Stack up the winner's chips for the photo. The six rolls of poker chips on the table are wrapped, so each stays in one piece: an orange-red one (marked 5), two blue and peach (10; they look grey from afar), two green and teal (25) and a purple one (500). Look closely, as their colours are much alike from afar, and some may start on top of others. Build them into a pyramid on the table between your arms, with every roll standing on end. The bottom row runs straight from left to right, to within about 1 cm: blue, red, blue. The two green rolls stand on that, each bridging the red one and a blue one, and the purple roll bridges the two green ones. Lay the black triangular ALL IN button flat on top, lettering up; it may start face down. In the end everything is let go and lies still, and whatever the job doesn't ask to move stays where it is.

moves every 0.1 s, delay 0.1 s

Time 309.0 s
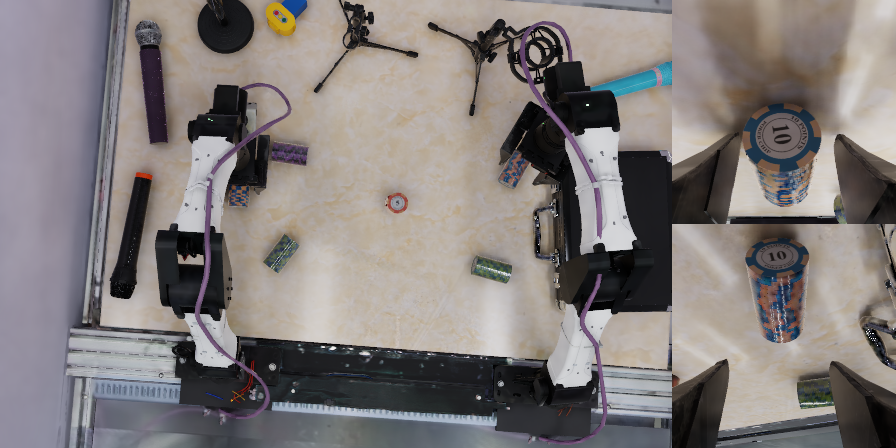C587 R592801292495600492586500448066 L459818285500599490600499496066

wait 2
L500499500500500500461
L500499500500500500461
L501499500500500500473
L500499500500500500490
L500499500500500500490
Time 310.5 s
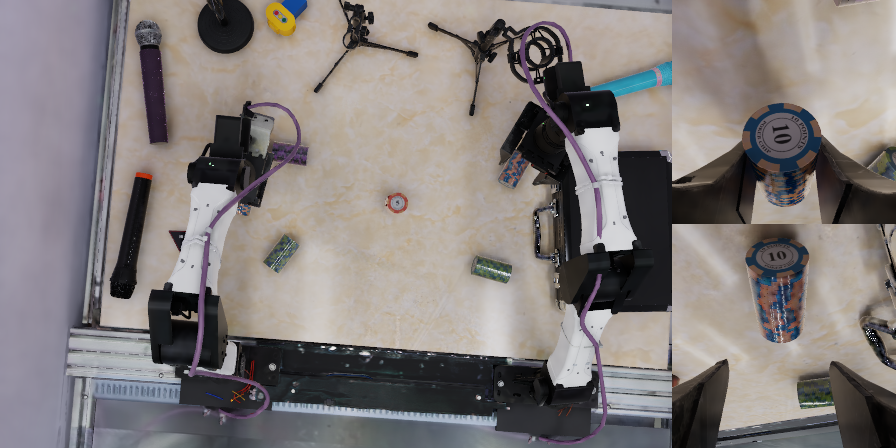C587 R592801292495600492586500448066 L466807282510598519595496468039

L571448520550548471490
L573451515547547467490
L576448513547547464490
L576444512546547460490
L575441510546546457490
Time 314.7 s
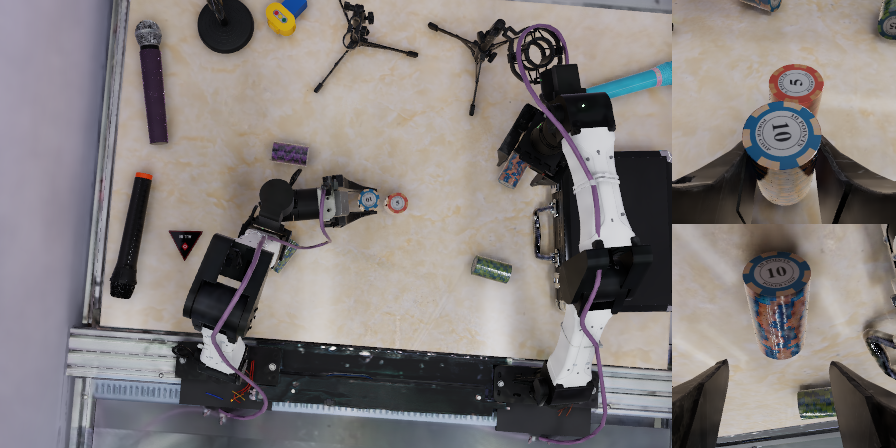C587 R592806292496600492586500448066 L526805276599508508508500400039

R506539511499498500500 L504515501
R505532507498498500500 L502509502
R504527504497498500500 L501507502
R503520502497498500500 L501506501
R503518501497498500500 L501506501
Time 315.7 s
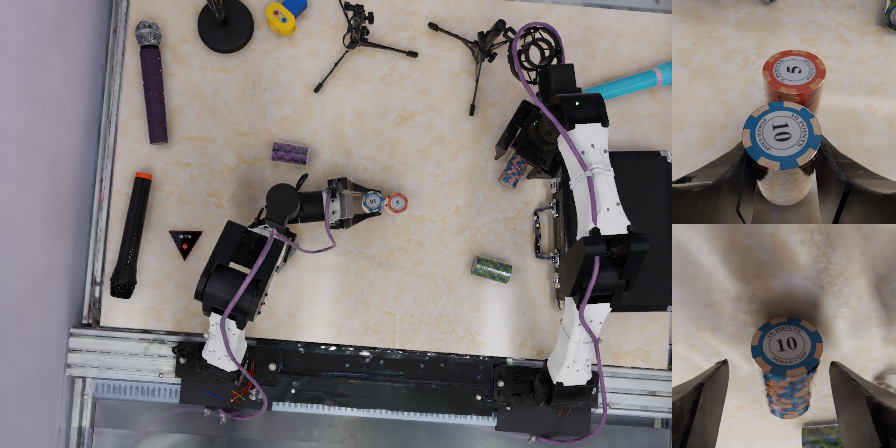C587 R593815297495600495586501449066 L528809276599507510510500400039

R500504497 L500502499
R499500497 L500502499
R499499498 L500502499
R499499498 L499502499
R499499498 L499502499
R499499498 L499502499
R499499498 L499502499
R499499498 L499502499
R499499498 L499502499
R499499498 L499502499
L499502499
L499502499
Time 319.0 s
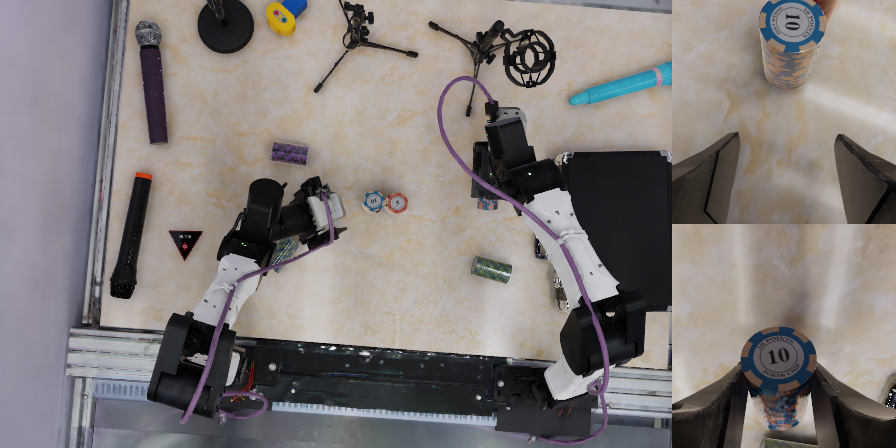C587 R578809285497596529600501505039 L508809272582551526534493406066

R452442522555453518490 L447492471476478549500
R445438520555451523490 L445489468473477550500
R444433518555451528490 L446489463469475548500
R445429515555451532490 L447488460467473547500
R447426511554452536490 L454492461465473543500
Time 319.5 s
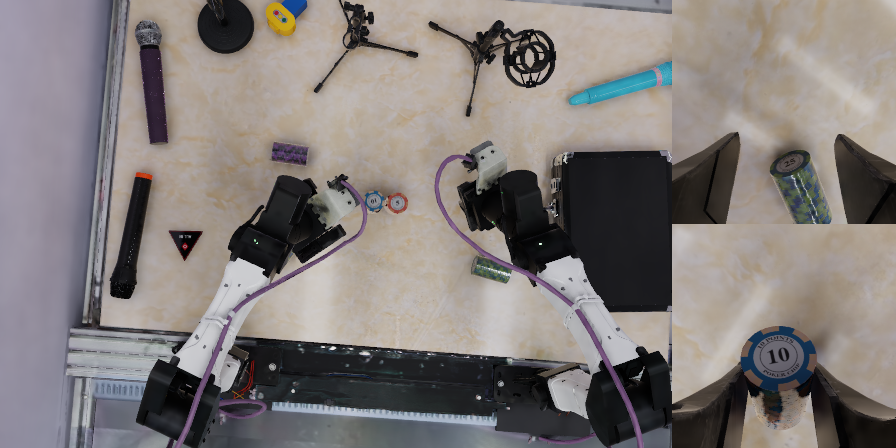C587 R567805279458575551583508555039 L494803266538590523557497418066

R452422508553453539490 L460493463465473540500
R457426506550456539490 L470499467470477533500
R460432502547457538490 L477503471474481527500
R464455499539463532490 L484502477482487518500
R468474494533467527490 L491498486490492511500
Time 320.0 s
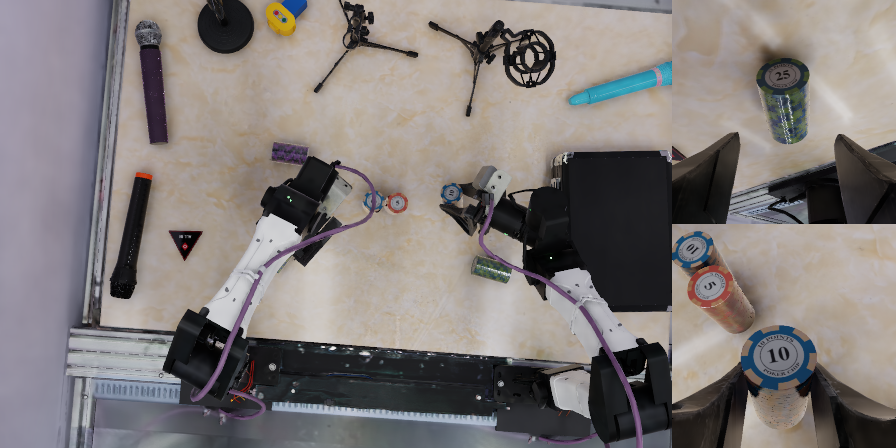C587 R556799279416533544550512586039 L483804256496600491576497436066

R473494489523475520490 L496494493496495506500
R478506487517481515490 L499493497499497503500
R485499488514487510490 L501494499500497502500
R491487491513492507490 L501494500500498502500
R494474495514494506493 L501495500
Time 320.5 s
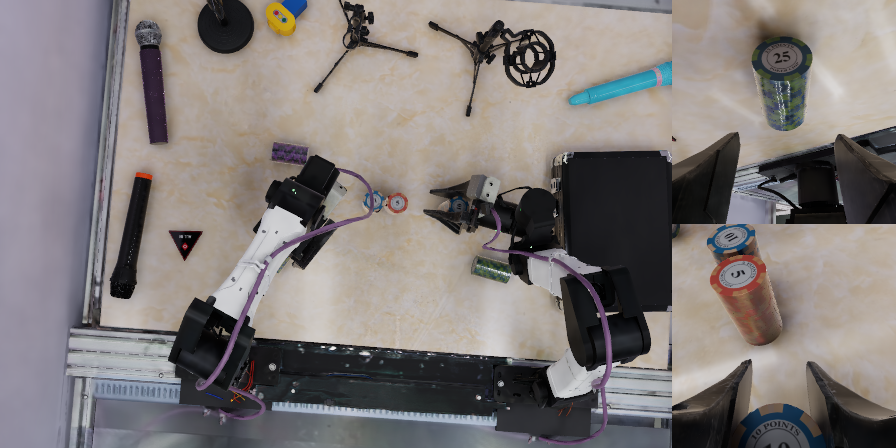C587 R550809277405514528530513595035 L482804254491598485579498439066

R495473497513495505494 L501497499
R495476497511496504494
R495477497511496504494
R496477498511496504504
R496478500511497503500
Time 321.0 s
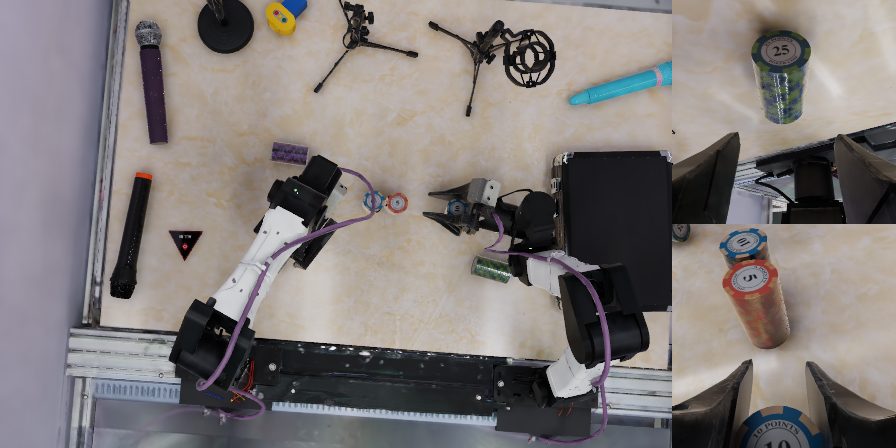C587 R549807276404511526527511596034 L482802254490598485580499440066

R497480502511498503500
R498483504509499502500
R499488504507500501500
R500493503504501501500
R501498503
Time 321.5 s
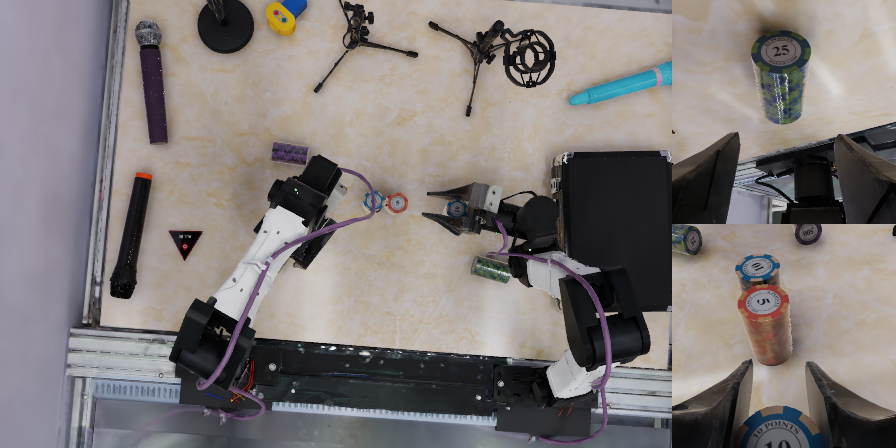C587 R548802275403506524524503597034 L482802254490598485580499440066

R501501502
R501503501
R501504501
R501504501
R501504501
R501504501
R501504501
R501504501
R501504500
R494510501
R488515502
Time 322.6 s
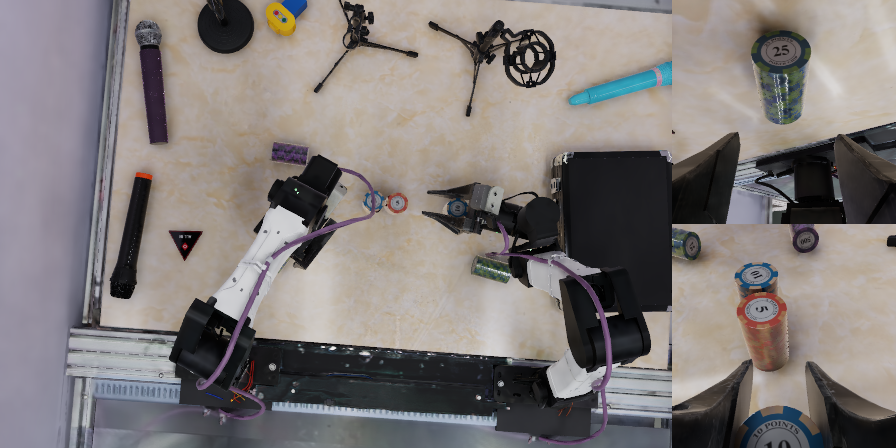C587 R548801276403505524524501597034 L482802254490598485580499440066

R485519502
R485517503
R490510506
R493505508504501500500
R495505507
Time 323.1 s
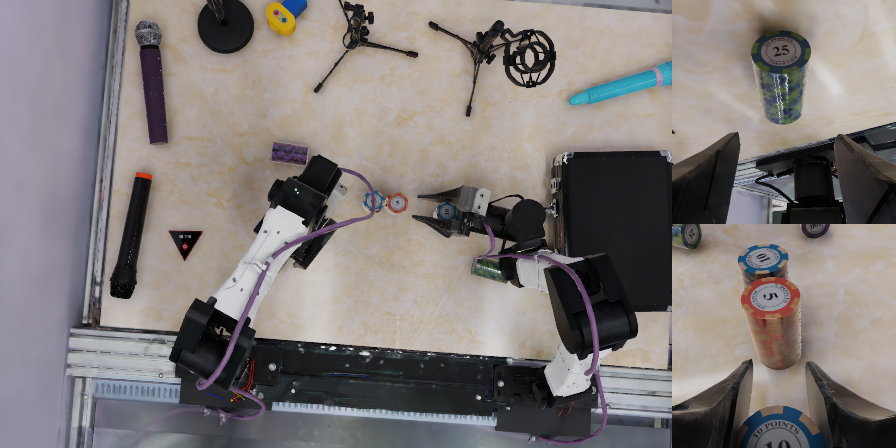C587 R544807275403506523524504597034 L482802254490598485580499440066

R497505506
R497505506
R498505506
R498505506
R498505506
R498505504
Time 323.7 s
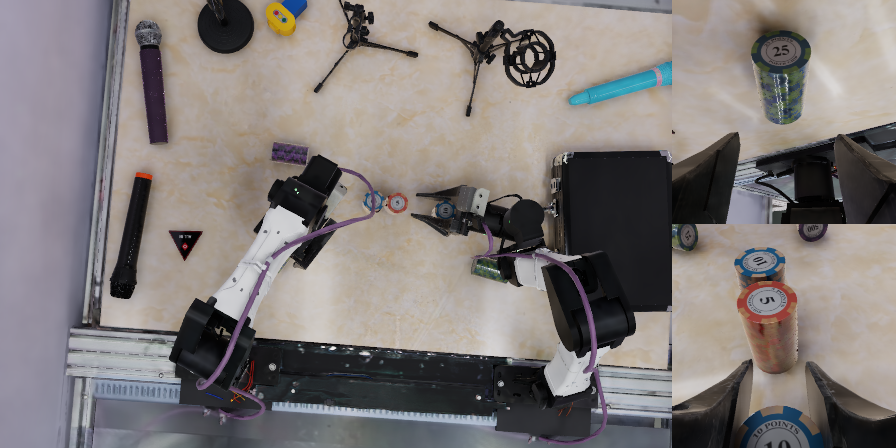C587 R543807276403506524524502597034 L482802254490598485580499440066

R499505501
R500505499
R500505499
R500505499
R500505499
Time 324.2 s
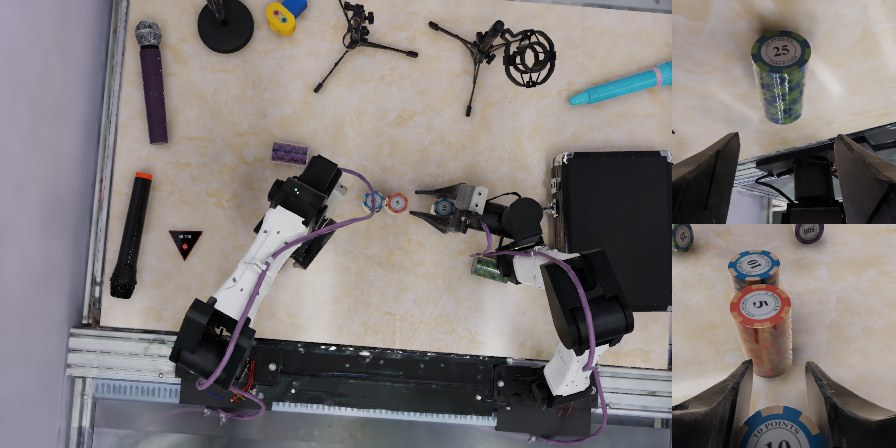C587 R543807276403505524524501597034 L482802254490598485580499440066

R501505499
R501505499
R501505499
R501505499
R501505499
R501504499498500500533
R501504499498500500533
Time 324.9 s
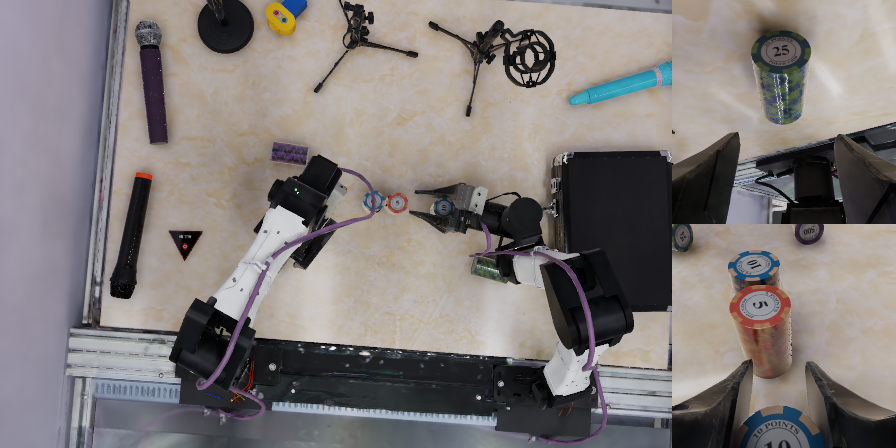C587 R543808277403506524524501597037 L482802254490598485580499440066

R500501499499500500526
R500490501503499501500
R499485502505499502500
R499485501505499502500
R499486502505499502500
R506488499503499498500
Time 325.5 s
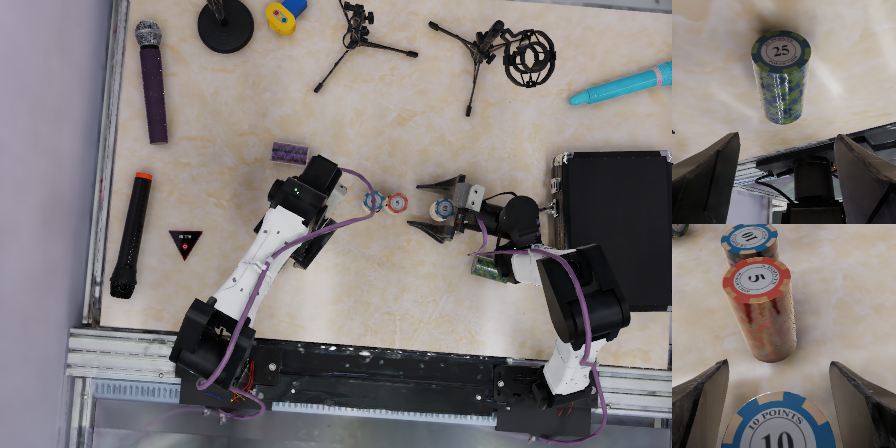C587 R543812276403509525525506597066 L482802254490598485580499440066

R513493496500499494500
R522497491497498489500
R528505486493498486500
R528513484491498486500
R524518483490498487500
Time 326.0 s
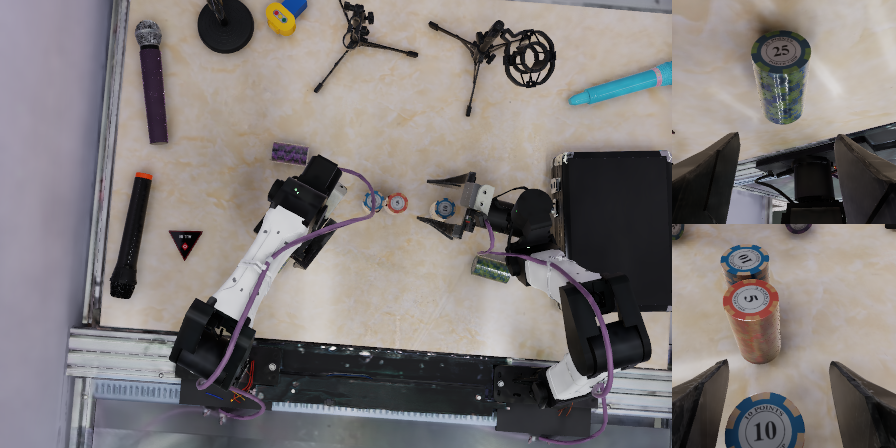C587 R548804277405514526526498597066 L482802254490598485580499440066

R516521484490497490500
R511519488492497493500
R507513493494498496500
R504507496497498498500
R502503498
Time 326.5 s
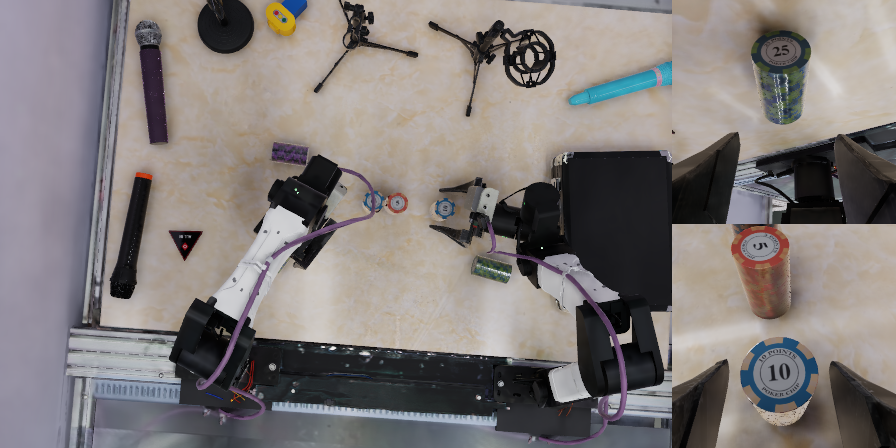C587 R553809274406526524525502597066 L482802254490598485580499440066

hold
hold
hold
hold
hold
